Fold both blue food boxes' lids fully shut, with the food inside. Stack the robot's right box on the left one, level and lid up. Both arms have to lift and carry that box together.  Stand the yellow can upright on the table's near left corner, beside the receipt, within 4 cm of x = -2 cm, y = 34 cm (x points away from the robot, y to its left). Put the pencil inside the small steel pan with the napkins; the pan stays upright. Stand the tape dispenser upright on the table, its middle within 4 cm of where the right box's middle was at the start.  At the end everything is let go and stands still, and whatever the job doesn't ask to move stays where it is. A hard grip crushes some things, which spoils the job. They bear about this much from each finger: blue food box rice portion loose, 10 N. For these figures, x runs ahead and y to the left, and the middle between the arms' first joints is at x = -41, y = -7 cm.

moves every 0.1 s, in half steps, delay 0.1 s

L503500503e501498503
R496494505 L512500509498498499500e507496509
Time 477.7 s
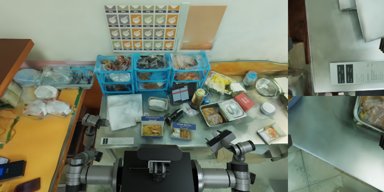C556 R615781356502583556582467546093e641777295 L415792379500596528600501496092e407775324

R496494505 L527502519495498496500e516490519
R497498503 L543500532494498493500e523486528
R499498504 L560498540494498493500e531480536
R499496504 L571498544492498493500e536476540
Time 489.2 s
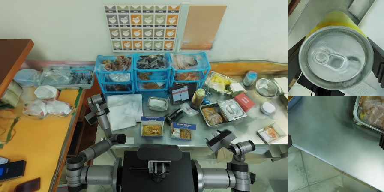C556 R615781356502582556582467546093e641777295 L414791380501600501574499568052e447757339

L490506481496494500490e500504496
L498502495
hold
hold
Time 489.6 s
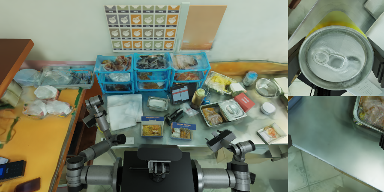C556 R615781356502582556582467546093e641777295 L413792379501600500573500569052e446758338

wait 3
L500512500
L500524500
L501524498
L501516498
L500512500
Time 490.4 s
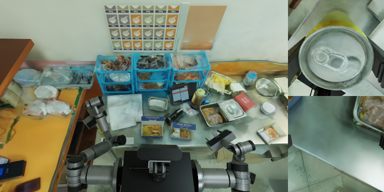C556 R615781356502582556582467546093e641777295 L413796378500600499572501569052e447759337

L500510500
L500508500
L500506500
L500506500
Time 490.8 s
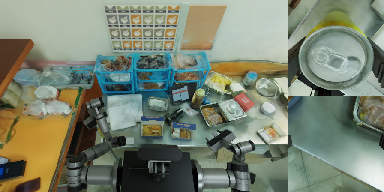C556 R615781356502582556582467546093e641777295 L412798378500600499572501569052e447760336

L500502500501500498529e509496499
L500500500500500500529e508494501
L503500499500500500524
L502500501500500500511
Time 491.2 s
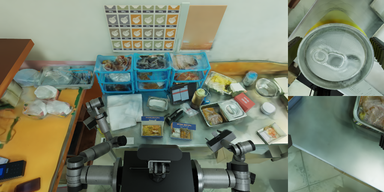C556 R615781356502582556582467546093e641777295 L413798379500600500572500569080e448760336

hold
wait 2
L500480500
L500460500
L500430500
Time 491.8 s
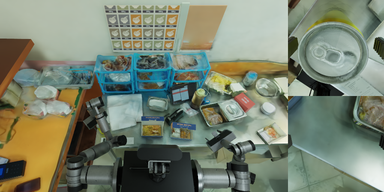C556 R615781356502582556582467546093e641777295 L413794379501600499572500569080e447757338

L499408502
L508422495502500501460
L518444486502500501460e527462515
L512474490500500500460e526476506
